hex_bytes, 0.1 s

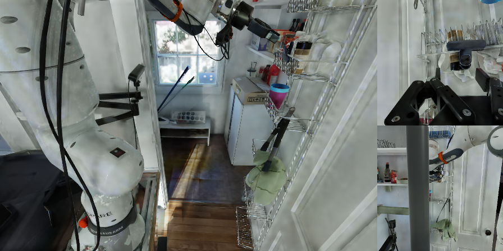R 297 47 633, 82 45 -36, 43 -6 90, 62. Camera 592, 0 53 85, 100 0 0

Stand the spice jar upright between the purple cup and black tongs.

7EC80D82981D8028094AB
